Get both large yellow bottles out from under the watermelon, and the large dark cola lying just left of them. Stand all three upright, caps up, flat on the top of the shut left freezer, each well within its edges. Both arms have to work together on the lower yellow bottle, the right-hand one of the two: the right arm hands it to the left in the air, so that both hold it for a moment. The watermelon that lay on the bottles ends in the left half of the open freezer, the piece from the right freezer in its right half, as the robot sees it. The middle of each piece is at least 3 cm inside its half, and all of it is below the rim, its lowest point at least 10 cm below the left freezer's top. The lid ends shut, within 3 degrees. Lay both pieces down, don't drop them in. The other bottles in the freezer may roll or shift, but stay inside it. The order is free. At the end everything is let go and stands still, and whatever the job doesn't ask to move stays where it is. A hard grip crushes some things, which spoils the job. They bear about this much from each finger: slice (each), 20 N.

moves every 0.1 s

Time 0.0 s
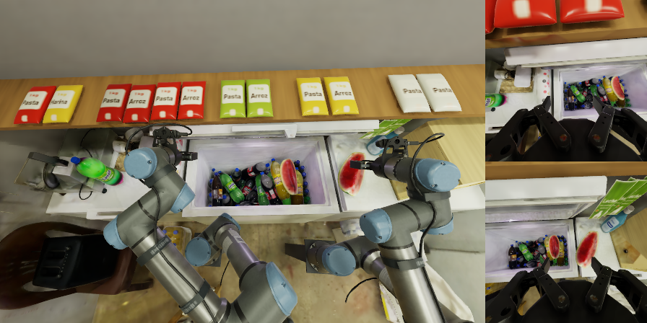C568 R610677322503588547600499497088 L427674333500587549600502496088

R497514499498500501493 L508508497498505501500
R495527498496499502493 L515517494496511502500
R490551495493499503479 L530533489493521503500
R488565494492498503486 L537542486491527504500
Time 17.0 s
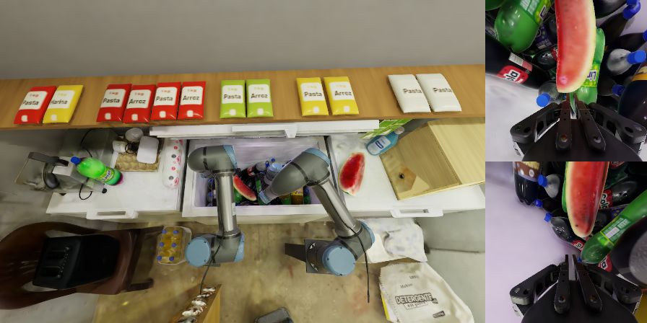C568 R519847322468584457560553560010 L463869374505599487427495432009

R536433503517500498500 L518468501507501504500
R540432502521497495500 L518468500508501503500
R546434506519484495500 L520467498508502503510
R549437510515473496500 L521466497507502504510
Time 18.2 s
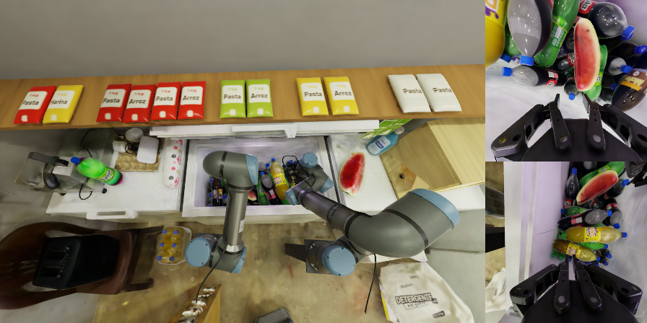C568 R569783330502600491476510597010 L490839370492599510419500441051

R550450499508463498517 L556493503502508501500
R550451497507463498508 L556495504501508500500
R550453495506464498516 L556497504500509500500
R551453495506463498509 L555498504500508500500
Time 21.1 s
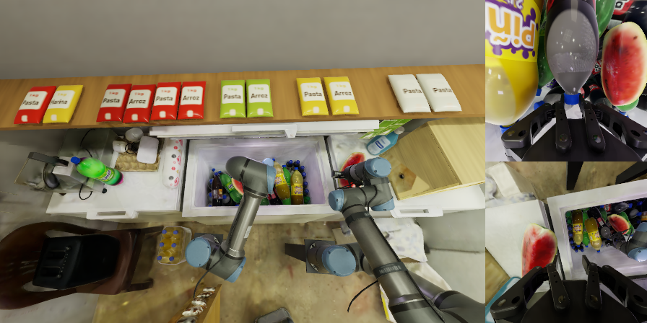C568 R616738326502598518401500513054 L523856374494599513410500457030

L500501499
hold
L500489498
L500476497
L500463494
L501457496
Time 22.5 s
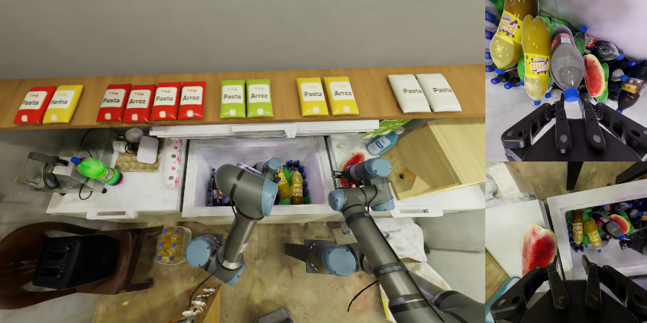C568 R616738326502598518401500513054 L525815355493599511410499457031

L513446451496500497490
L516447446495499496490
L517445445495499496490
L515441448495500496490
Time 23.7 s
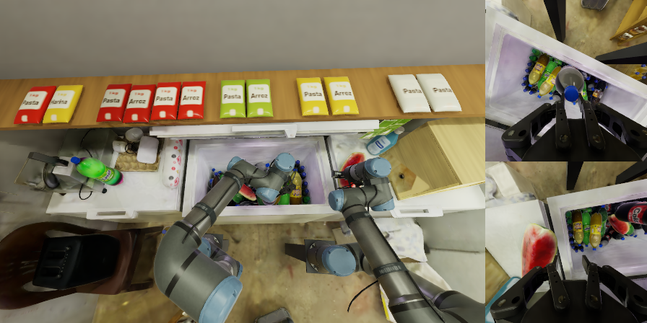C568 R616738326502598518401500513054 L528738318499600499410499456030

L482411498
L481411498
L474414498501499499490
L468416499501497499490
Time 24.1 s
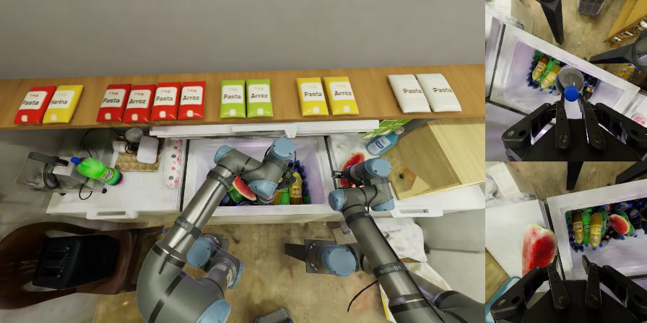C568 R616738326502598518401500513054 L519707317499600499410499456030

L453426499501493499490
L442434499501490499490
L428451499501486499490
L422462500501484500490
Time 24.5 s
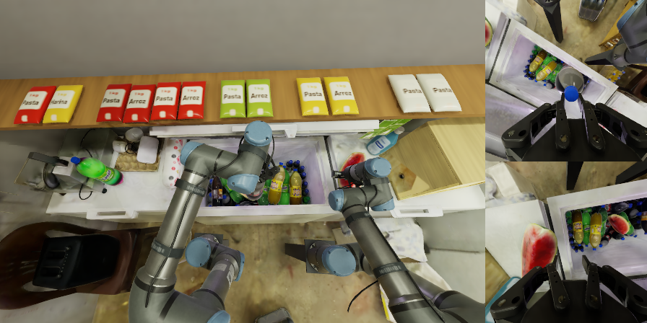C568 R616738326502598518401500513054 L497686316500600499417499444030

L417473500501482500490
L416477500501481500490
L415479500501481500490
L415480500501481500490
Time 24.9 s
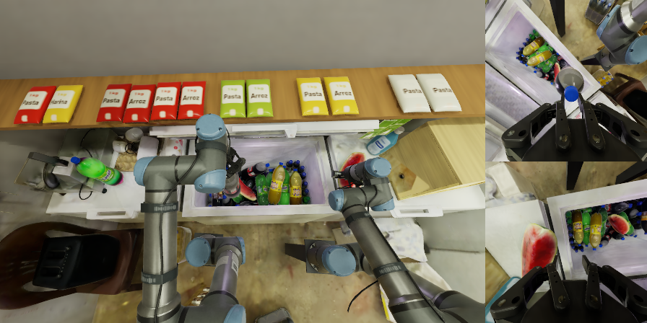C568 R616738326502598518401500513054 L466678316500600499433499426030

L414480499501482500490
L414480499501482500490
L414483499501483500490
L414484499501483500490
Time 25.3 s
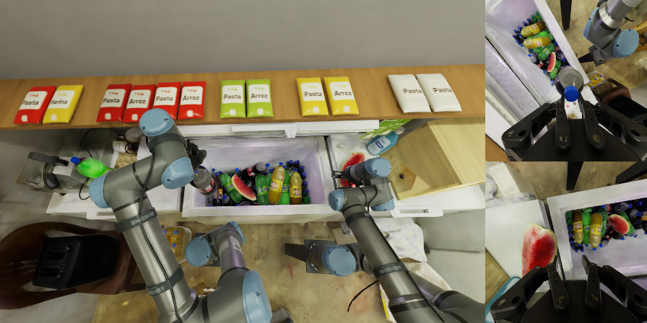C568 R616738326502598518401500513054 L434672316500600499452499412030

L414488499501484500490
L413489499501484500490
L413492498501485501490
L412493498501485501490
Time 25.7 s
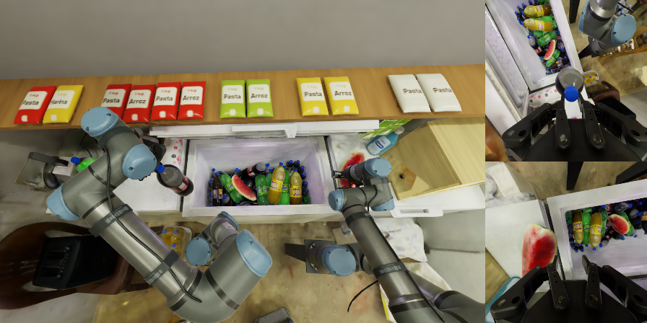C568 R616738326502598518401500513054 L402669316501600499470500404030

L412496498500486501490
L412497498500486500490
L412498497500487501490
L412497497501487501490
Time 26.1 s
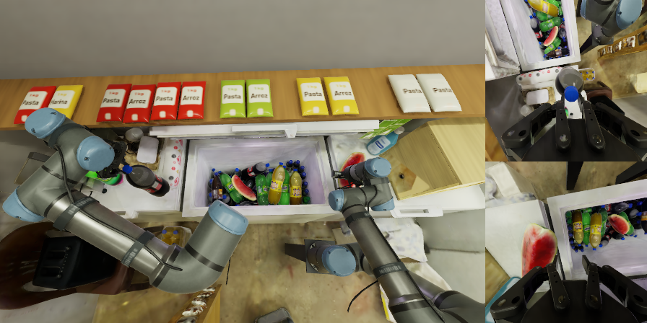C568 R616738326502598518401500513054 L369669315501600499488499401030

L413500497501488501490
L416501497501489501490
L424505497500491501490
L430505497500493501490
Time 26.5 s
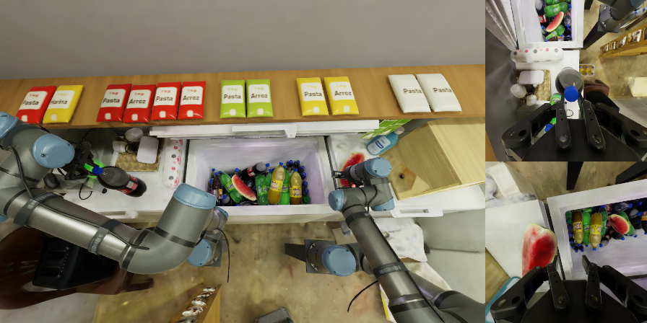C568 R616738326502598518401500513054 L343671314500600500500500400030

L434509497500494500490
L434510497501495501490
L434511497501496501490
L435511497501496501490
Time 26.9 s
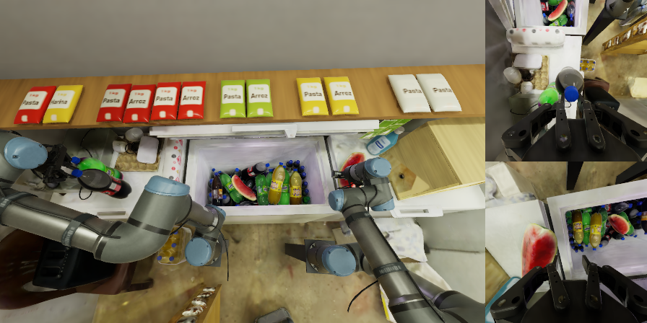C568 R616738326502598518401500513054 L319675313501600500506500400030

L445516497500497501490
L456521497500497501490
L475527498
L486530499
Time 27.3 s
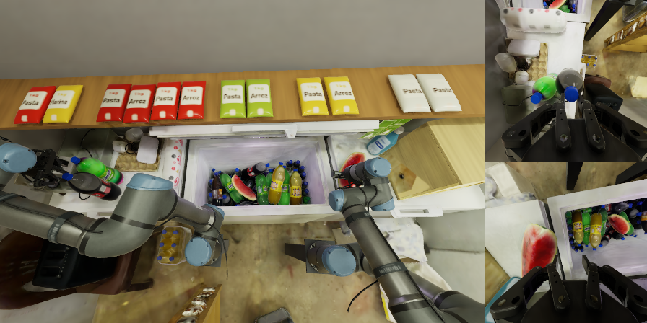C568 R616738326502598518401500513054 L301685312501600499510499400030

L497530500
L499525500
L500515499
L499510500
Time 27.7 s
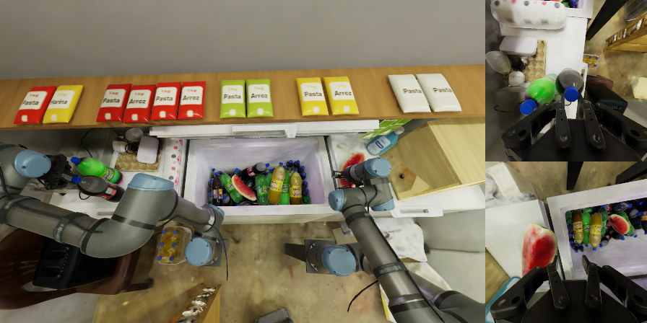C568 R616738326502598518401500513054 L301695312501600499510499400030

L499505500
L499506500
hold
hold
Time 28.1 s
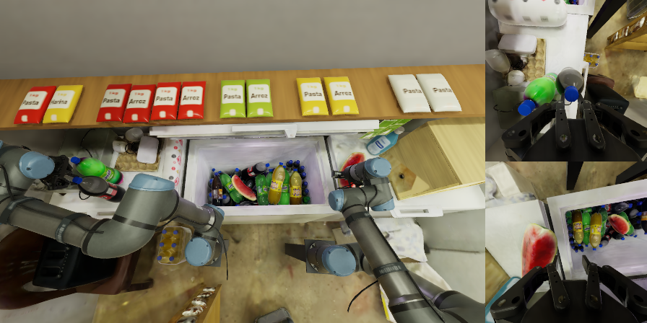C568 R616738326502598518401500513054 L300697312499600500510500400030

hold
hold
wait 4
L501501499500500499515
L501502499500500499515
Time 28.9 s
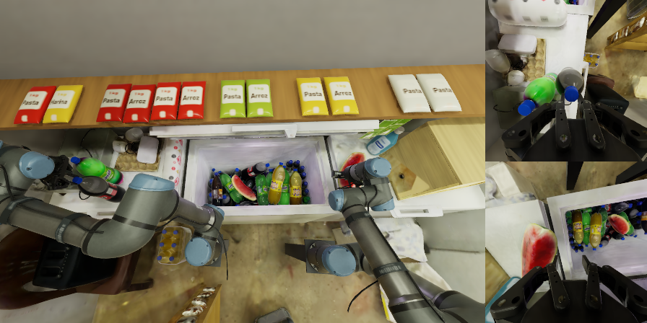C568 R616738326502598518401500513054 L301697312500600500510500400031

L501501500500500499525
L500501500500500500521
L500485500500500500510
L500469500
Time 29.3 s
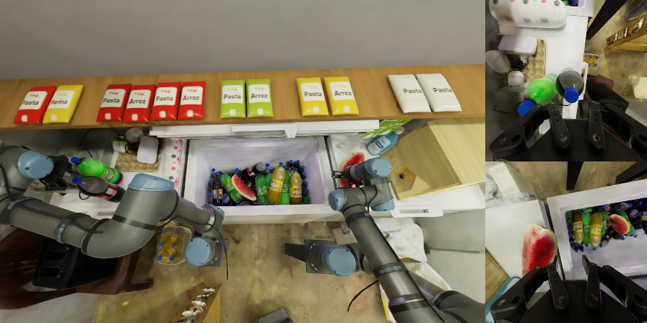C568 R616738326502598518401500513054 L301695312500600500510500400054

L516458500
L532460500
L561474501
L578489501
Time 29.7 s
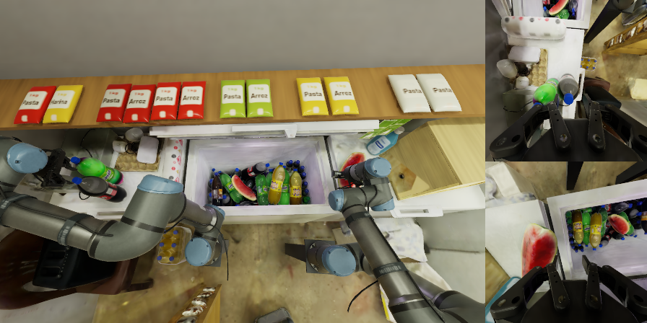C568 R616738326502598518401500513054 L315683312501600499510499400054

L590500501
L589499501
L589499501
L589499501
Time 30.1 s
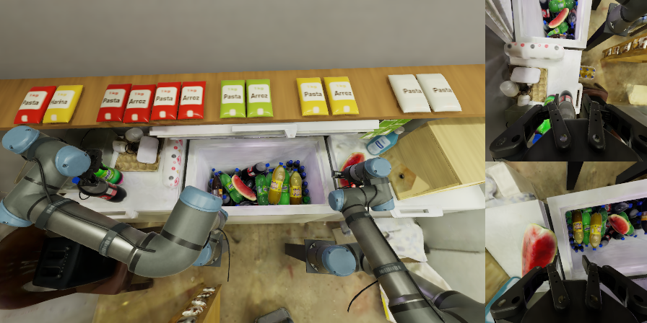C568 R616738326502598518401500513054 L344683312500600499510499400054

L589503501
L589505501500502500500
L588511502500504500500
L587516503501507500500
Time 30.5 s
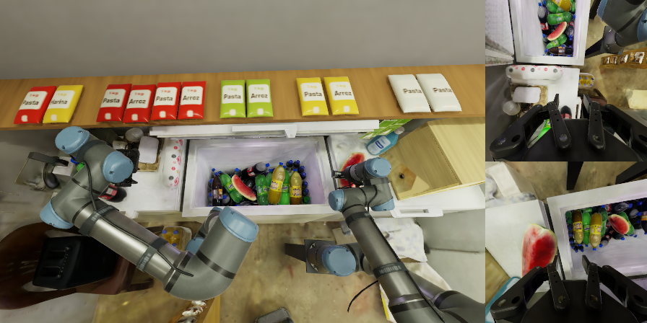C568 R616738326502598518401500513054 L381686313500600499506499400054

L585525504501509500500
L584529504500512500500
L581536505500514500500
L579540505500516501500
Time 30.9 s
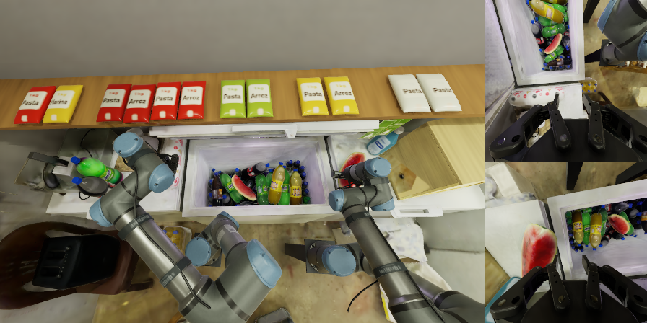C568 R616738326502598518401500513054 L411698314500600500491500400054

L577544506500517501500
L576544506500518500500
L575545507500519500500
L575545507501519500500
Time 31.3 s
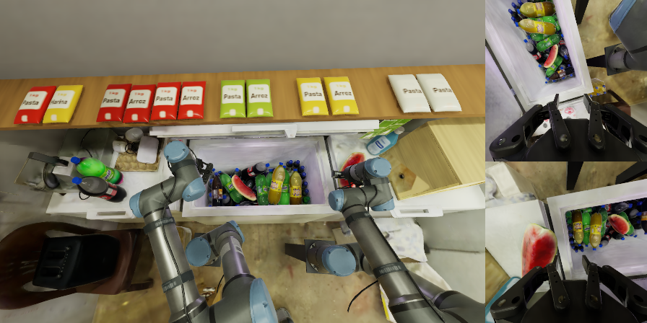C568 R616738326502598518401500513054 L439714317500600500468500405054

L575546509501521501500
L575547510501522501500
L574548512501525501500
L574549513501526501500
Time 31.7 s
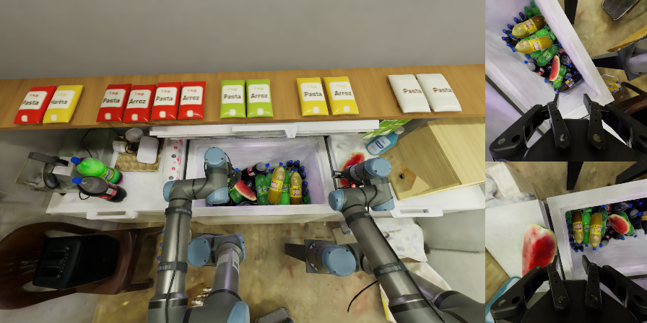C568 R616738326502598518401500513054 L467732321499600502442501419054

L572549514502528501500
L572549515502529501500
L571549517503531501500
L571550518503532502500
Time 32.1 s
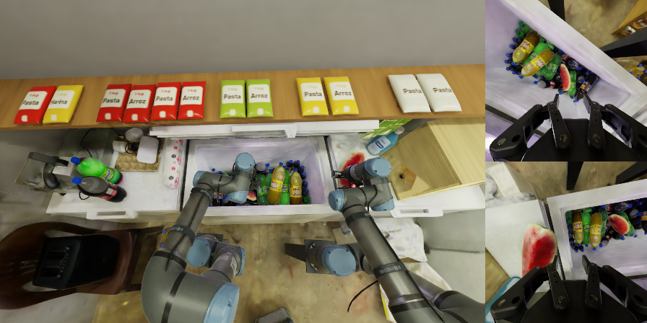C568 R616738326502598518401500513054 L490748326499600505419502442054

L571549519504533502500
L571549519504533502500
L570550521504533501500
L569551523503532502500
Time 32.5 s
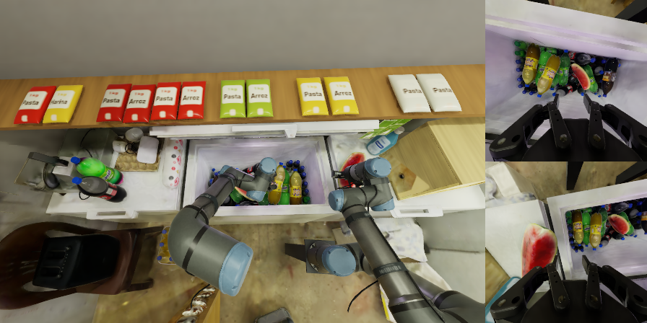C568 R616738326502598518401500513054 L520769334501599511401502486054

L564552529503527502500
L560552533503523501500
L550551538503517500500
L544548539502514501500
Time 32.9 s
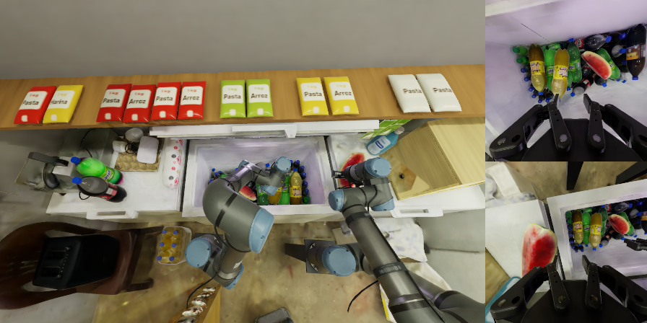C568 R616738326502598518401500513054 L541788347503599514401501514054

L536547543502509501500
L532547546502506500500
L526546549502503500500
L524546551
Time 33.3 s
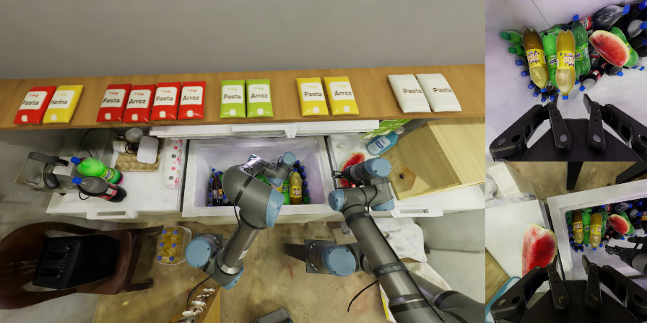C568 R616738326502598518401500513054 L552805364503599516402500521054

L522545552
L521545551501500500500
L517536541
L513528531
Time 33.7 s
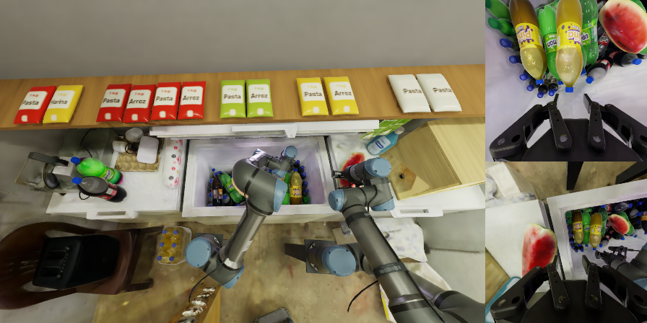C568 R616738326502598518401500513054 L560819381503598517402500522054

L506514515
L502506506
hold
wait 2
L499511504501500499500
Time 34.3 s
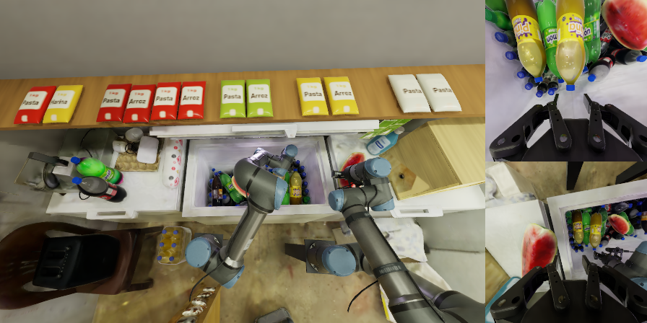C568 R616738326502598518401500513054 L561822383503598517402500522054

L500521508
L500534511502502499500
L501537512
L500536510
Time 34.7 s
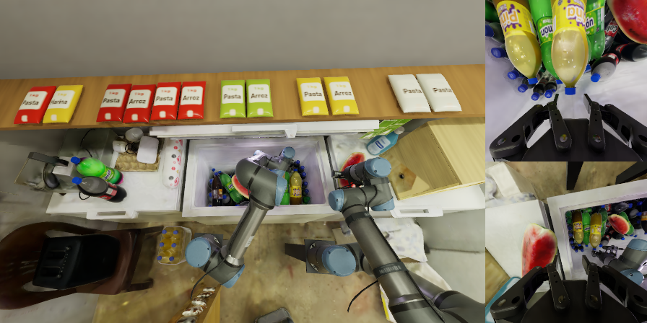C568 R616738326502598518401500513054 L561834387505598519403500523054

L501530509501501500500
L501525506501501500492
L501523506501501500492
L501515504500500500460
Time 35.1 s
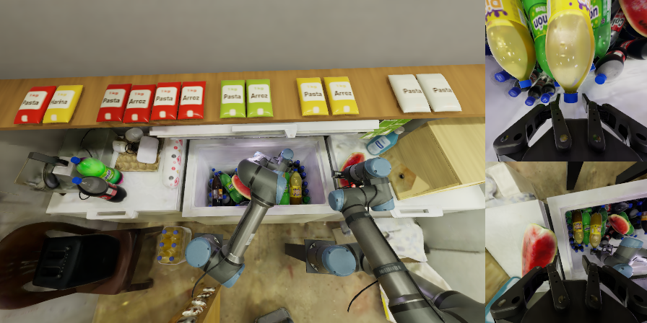C568 R616738326502598518401500513054 L561843389505598520403500524047

L501507502500500500460
L500502500500500500460
L500502500500500500469
L500502500500500500469
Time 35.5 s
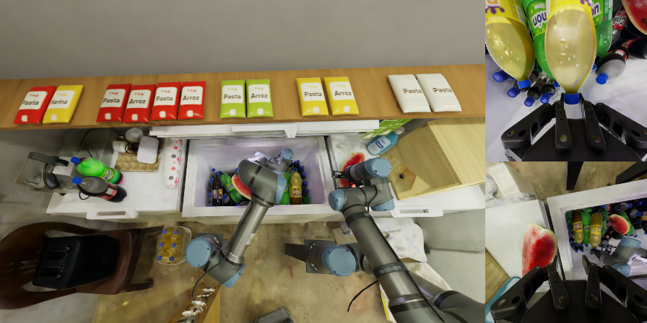C568 R616738326502598518401500513054 L562843390505598520403500524031

L500502500500500500469
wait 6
L498489495
L496478491
L494464487
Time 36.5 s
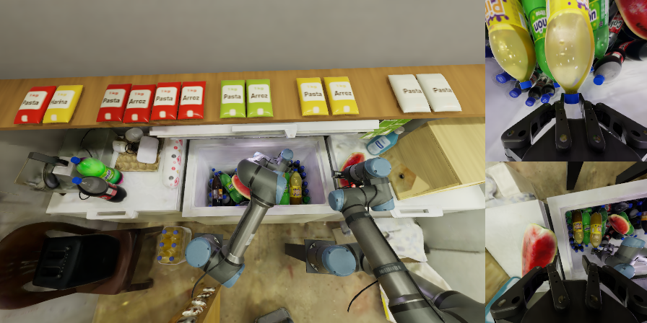C568 R616738326502598518401500513054 L560840387504598519403500524031

L496459488
L495454488
L494453488
L489449483
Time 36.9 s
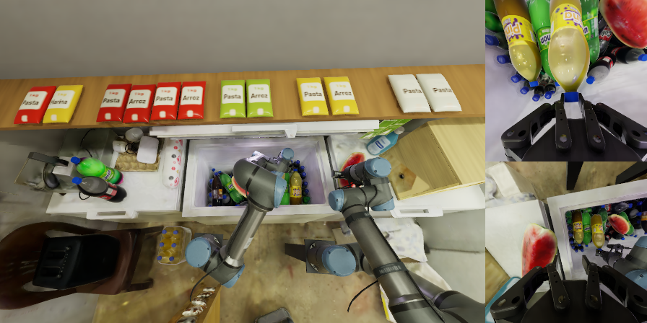C568 R616738326502598518401500513054 L557827382504598519403500524031

L485444479
L481442472499500500490
L480442470498500500490
L477444460494500501490
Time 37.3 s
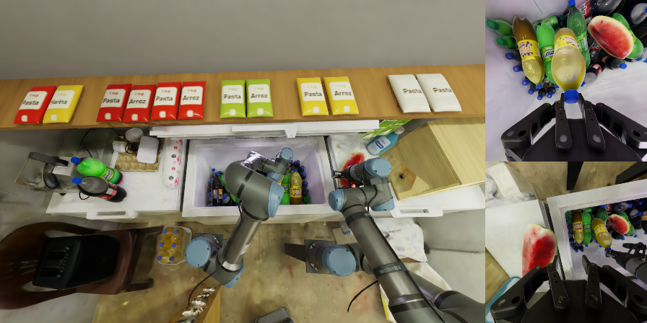C568 R616738326502598518401500513054 L549806370504599516403500525031

L475444452492500501490
L475444446490500502490
L478443446491500502490
L483441447493500501490
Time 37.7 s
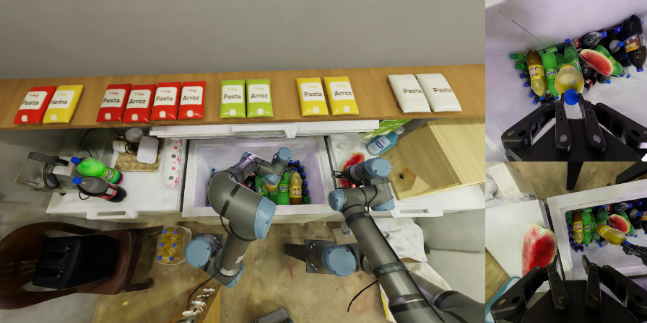C568 R616738326502598518401500513054 L540787350500600503403499525031

L487439448495500501490
L492436449
L495435451
L495432456
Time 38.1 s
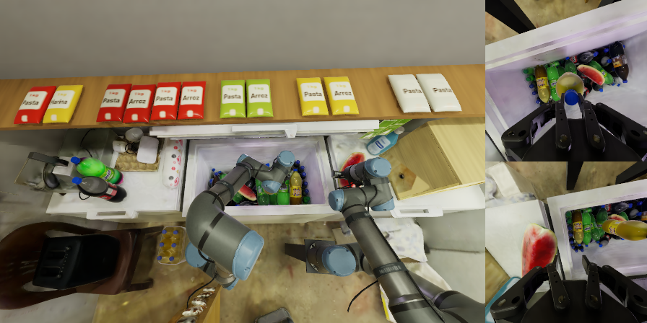C568 R616738326502598518401500513054 L536764331499600499403499525030

L494428460
L491421469
L488418476
L485412488
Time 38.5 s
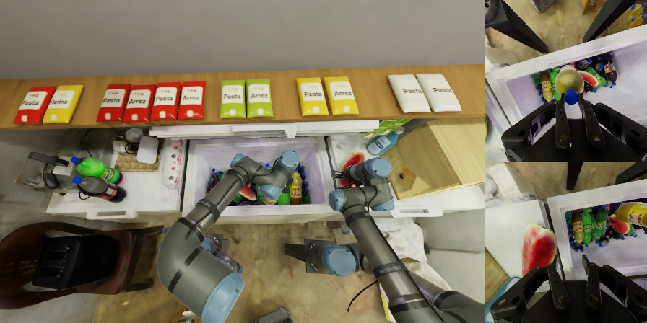C568 R616738326502598518401500513054 L532740320499600499403499525030

L482411493
L478410498501498499490
L475412498
L463419498501492499490
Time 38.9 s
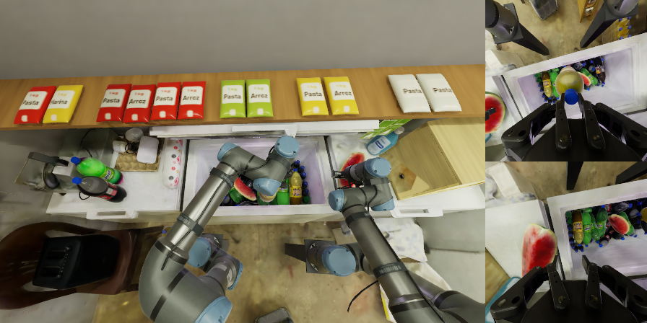C568 R616738326502598518401500513054 L524709317499600499403499523030

L453425498501487499490
L436442498501477499490
L427453499501471500490
L418468499501466500490
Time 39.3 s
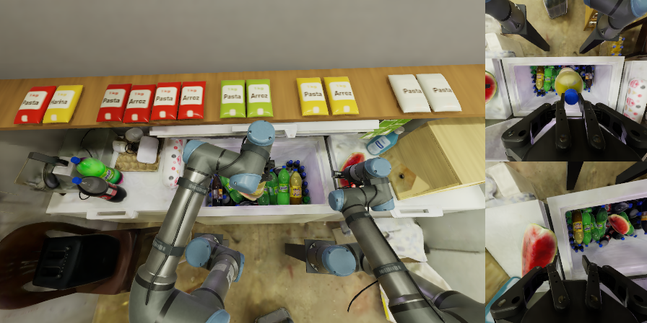C568 R616738326502598518401500513054 L503687316500600499400500498030

L415475500501465500490
L414479500501464500490
L414480500501463500490
R493513505 L414480500501464500490
